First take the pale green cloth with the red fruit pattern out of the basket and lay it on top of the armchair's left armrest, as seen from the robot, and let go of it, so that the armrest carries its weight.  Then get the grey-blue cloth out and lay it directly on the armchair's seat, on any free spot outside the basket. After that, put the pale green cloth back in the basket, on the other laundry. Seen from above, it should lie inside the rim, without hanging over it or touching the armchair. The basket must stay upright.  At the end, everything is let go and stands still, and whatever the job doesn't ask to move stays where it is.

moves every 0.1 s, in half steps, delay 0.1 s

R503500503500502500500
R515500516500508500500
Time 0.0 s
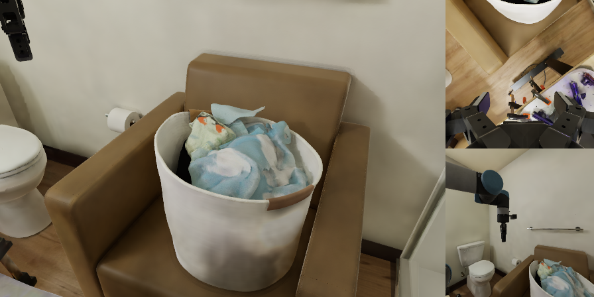C534 R420538376498600500548501413085

R532502531500516500500
R549506549500526500500
R564510563498534500500
R578516576498540500500
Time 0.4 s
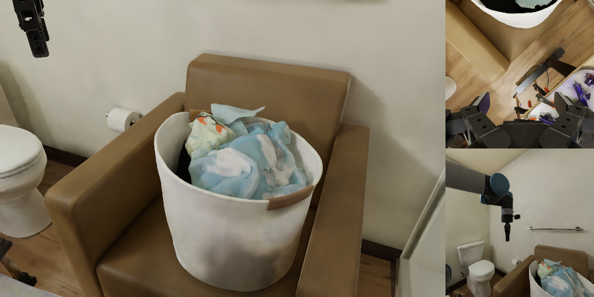C534 R426538382498600500538501408085

R589526589498546500500
R598538597500550500500
R605550602500554500500
R610562606500556500500
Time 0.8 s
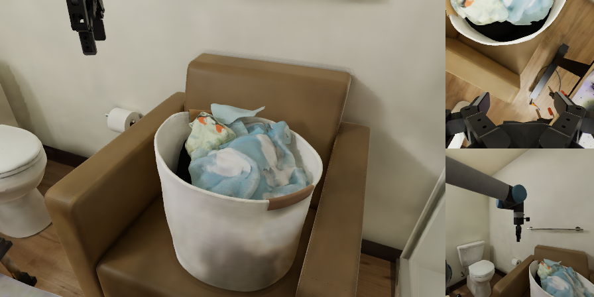C534 R443543399498600500509500400085

R610576608498558500500
R610590606498560500500
R605600600498558500500
R600608595500556500500
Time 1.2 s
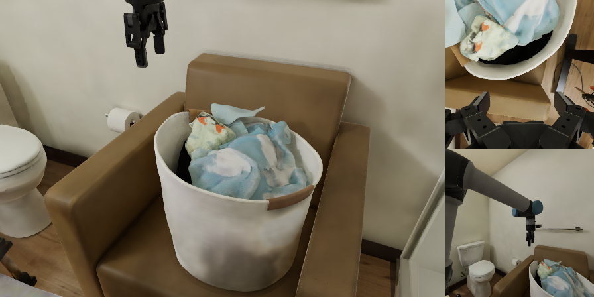C534 R463557419499600500473500404085

R592612585500554500500
R584614575500550500500
R572610565498544500500
R560600554498538500500
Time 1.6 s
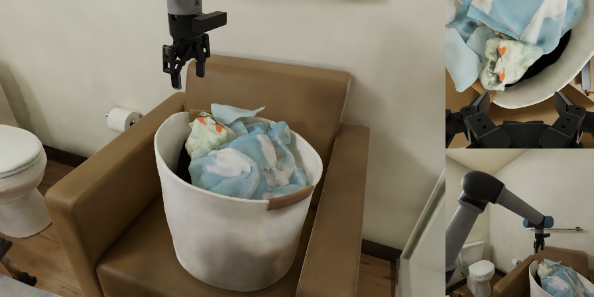C534 R480577435500600501443500418085

R546586541498532500500
R533566528500524500500
R519542516500514500500
R507520506500506500500
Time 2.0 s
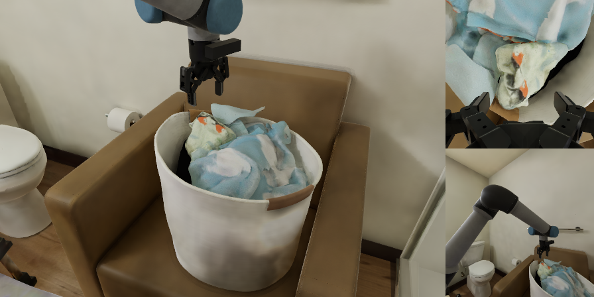C534 R488591442500600500428500430085

R502508500
R500504498
R498504498
R498504498
R498504498
R498504498
R500504498
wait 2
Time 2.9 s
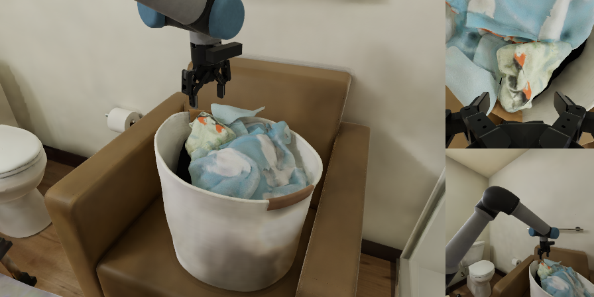C534 R488592443500600500427500432085

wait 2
R502512498
R505524497500502500500
R507532497
R507532495500504500500
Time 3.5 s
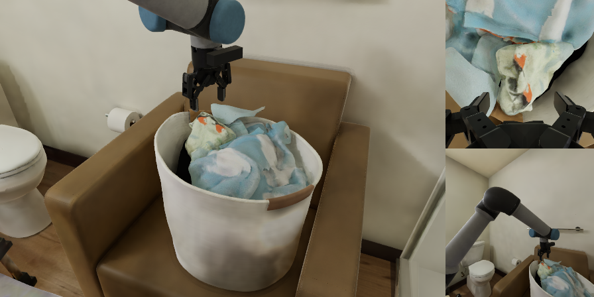C534 R489595442500600500427500432085

R505522497
R505524497
R504526499
R504534499
